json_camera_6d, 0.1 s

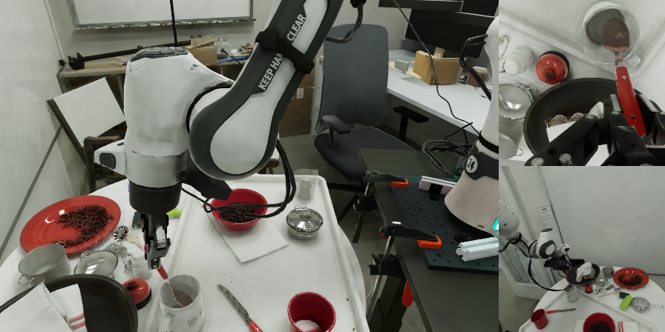R -167 157 545, -16 89 43, 42 46 -78, 18. Camera 638, 0 -85 -52
{"arm": {"position": [-0.167, 0.157, 0.545], "rotation": [0.892, -0.055, 0.449, 0.421, 0.459, -0.782], "gripper": 0.018}}

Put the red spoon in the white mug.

{"arm": {"position": [-0.180, 0.180, 0.558], "rotation": [0.890, -0.054, 0.453, 0.422, 0.474, -0.773], "gripper": 0.000}}
